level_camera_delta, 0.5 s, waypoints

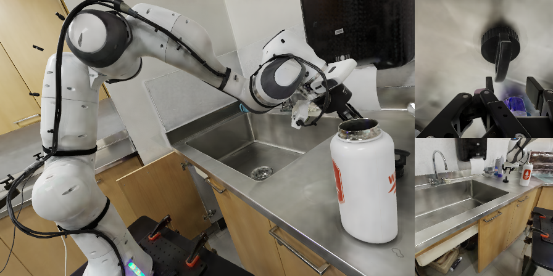R 341 286 489, 46 87 -20, 38 1 92, 44. Camera 400, -10 31 95, 95 32 0

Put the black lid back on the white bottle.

R530556487500503500499
